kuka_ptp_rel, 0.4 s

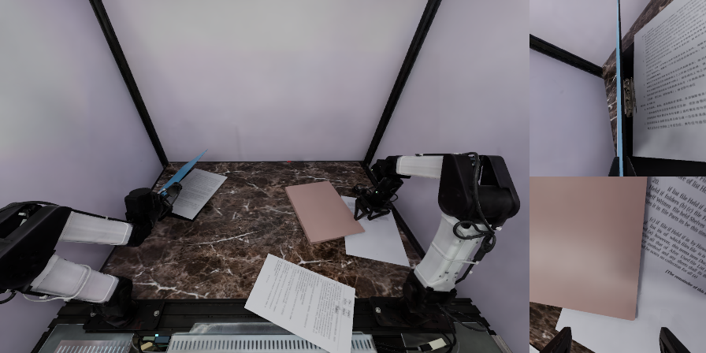R joints -1 105 71 -61 -14 -17, 306 -377 60, -8 26 -96, 21 -94 -27, 64. L joints -6 78 18 42 -17 50, 363 410 120, 92 20 -34, -16 -60 -78, 1. Camera -165 3 675, 76 0 -65, 0 -100 -1

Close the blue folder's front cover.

R: GRIP(63.7)
L: PTP_REL {A1 -0.76, A2 1.31, A3 -0.45, A4 2.16, A5 -0.99, A6 0.67}
L: GRIP(0.0)
